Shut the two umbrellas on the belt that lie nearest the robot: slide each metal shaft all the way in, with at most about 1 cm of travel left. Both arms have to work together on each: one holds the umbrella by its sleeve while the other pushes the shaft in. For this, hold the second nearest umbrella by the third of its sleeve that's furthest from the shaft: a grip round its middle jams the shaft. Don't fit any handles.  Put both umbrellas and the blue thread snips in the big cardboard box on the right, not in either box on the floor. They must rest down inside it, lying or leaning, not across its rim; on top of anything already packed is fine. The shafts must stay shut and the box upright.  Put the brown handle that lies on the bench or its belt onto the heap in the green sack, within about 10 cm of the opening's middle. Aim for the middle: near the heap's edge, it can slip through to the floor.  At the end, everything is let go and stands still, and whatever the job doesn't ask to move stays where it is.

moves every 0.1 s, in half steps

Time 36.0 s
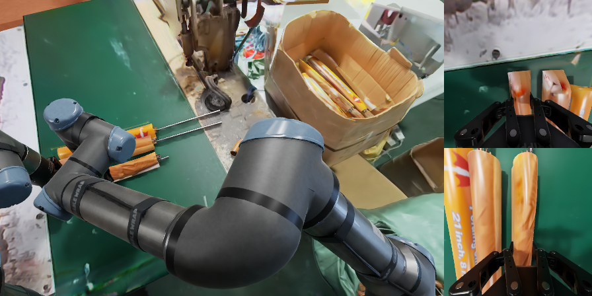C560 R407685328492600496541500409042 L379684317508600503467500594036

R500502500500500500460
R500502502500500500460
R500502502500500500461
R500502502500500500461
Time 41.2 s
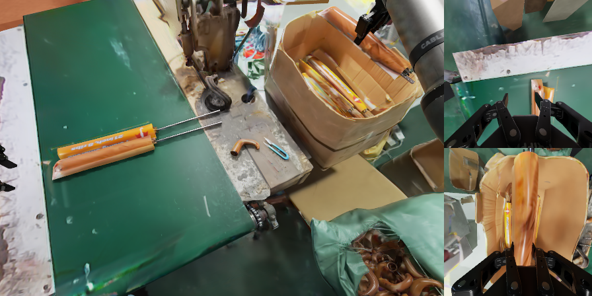C560 R608620416496600507414500449039 L363649310508600503467500594066

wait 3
R500514498
R500528498
R502572500
R502608500504500502490
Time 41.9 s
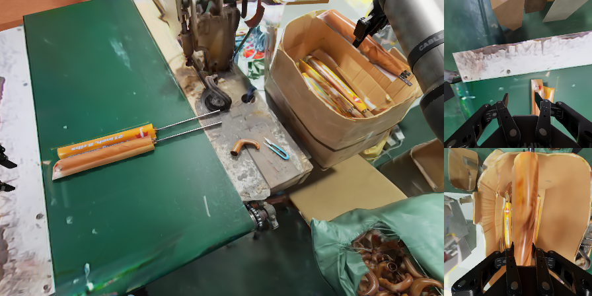C560 R608624416496600507414500449039 L363649310508600503467500594066

R502656500506500502490
R502692500510500505490
R500716498510500507490
R500728496512502507490
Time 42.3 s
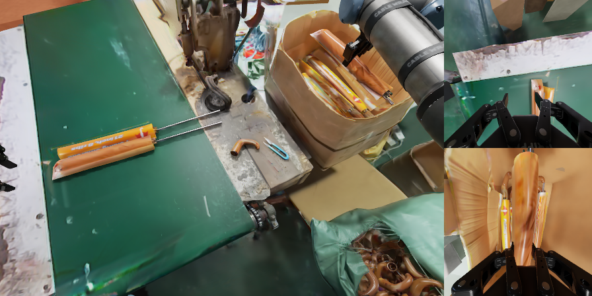C560 R608645417494599510414500449039 L363649310508600503467500594066

R498712496510502507490
R498692496508502506490
R498650496506500504490
R498614496
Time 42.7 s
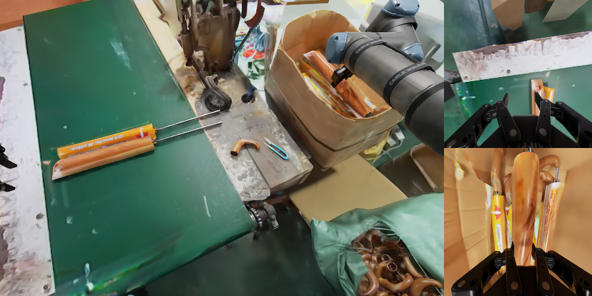C560 R608668417492599514414500450039 L363649310508600503467500594066

R500584496
R500564498
R500544498500500500516
R500530498500500500516
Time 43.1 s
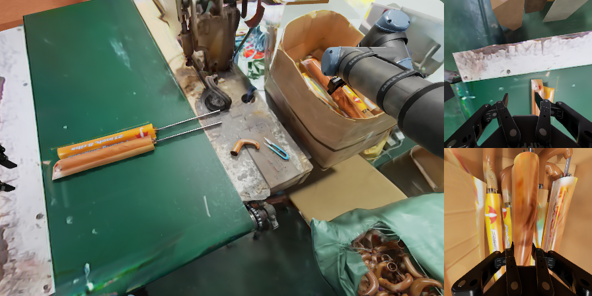C560 R608676416491599515414500450039 L363649310508600503467500594066

R498518498500500500516
R498510498500500500516
R498506498500500500511
R498506498
